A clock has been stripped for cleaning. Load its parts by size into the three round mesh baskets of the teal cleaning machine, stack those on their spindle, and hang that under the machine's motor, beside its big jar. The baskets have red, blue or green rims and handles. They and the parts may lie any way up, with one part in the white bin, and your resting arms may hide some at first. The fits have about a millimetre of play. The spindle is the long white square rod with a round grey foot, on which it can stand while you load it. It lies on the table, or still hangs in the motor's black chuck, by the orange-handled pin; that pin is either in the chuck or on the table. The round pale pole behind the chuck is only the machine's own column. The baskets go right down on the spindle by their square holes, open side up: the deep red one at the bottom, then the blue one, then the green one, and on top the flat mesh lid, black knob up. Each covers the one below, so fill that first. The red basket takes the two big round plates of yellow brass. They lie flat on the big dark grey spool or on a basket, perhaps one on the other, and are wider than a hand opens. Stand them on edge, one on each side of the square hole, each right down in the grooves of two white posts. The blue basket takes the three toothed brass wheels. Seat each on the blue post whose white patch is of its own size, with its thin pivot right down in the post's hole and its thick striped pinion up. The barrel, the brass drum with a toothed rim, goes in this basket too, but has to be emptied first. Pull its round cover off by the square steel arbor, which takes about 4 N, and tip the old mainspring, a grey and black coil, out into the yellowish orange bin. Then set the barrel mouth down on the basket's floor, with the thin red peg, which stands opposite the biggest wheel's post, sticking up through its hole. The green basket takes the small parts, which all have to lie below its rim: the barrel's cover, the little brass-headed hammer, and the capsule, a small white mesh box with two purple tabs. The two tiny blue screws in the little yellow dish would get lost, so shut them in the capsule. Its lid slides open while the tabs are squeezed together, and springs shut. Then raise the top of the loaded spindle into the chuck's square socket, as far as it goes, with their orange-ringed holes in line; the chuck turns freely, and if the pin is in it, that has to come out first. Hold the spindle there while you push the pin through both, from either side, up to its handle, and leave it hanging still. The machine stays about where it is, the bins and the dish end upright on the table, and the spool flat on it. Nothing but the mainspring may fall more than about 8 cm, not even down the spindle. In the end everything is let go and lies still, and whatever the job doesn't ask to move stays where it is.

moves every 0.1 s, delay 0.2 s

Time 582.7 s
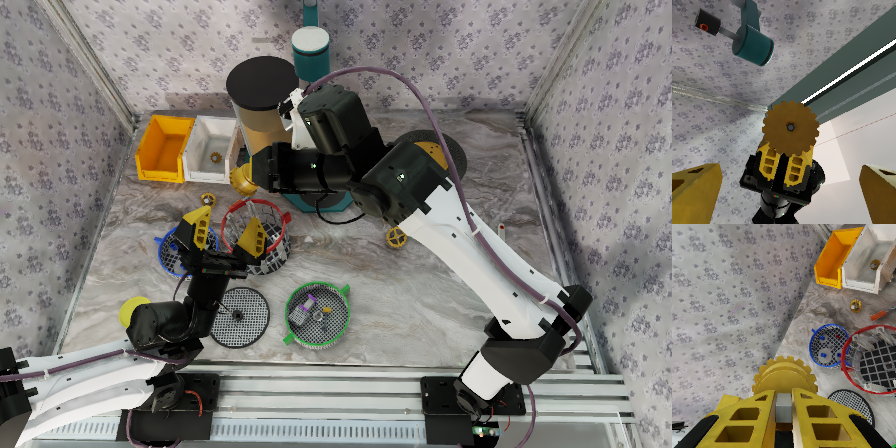C562 R465623338418547532557570544007 L455635327536446576433428481079

hold
L504501503499502503500
L508500506497504505500
L510496512497504505500
L513494516497504505500
L516495519498504504500
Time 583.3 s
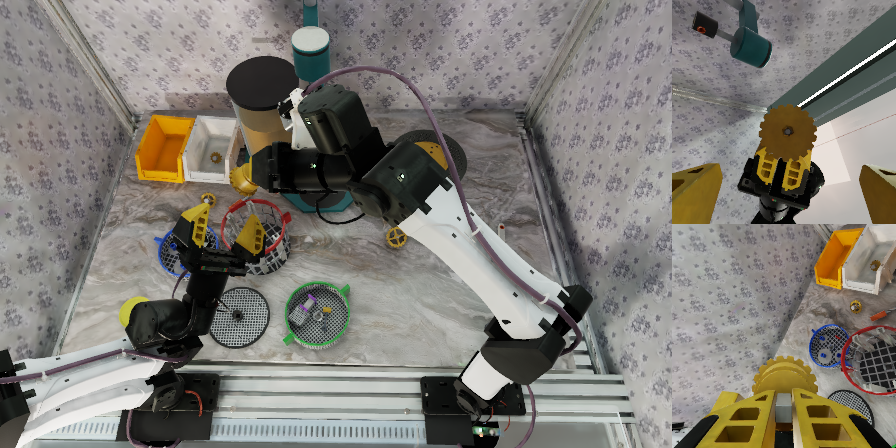C562 R465623338418547532557570544007 L455632329535446577433428480079

L518498520497504504500
L517499518497503504500
L515499516498503503500
L511499511498503502500
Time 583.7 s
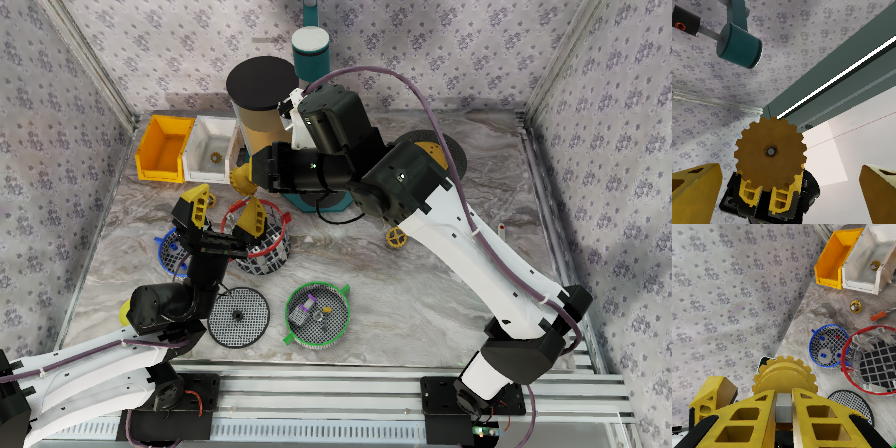C562 R465623338418547532557570544007 L457628335535446577434428480079

L510502509498503503500
L508504505498503503500
L508506504498503503500
L509508504497503503500
